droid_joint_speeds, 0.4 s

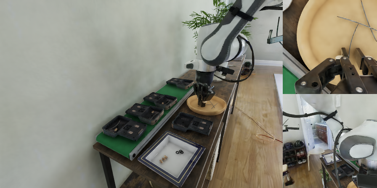R joints -27 30 4 -119 -4 151 -70, 538 -220 21, 0 1 -100, -76 64 0, 20. Camera 380 463 390, 55 -73 -42, -82 -57 -7

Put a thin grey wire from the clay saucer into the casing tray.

[0.00, 0.00, 0.00, 0.00, -0.03, -0.01, 0.00, 1.00]
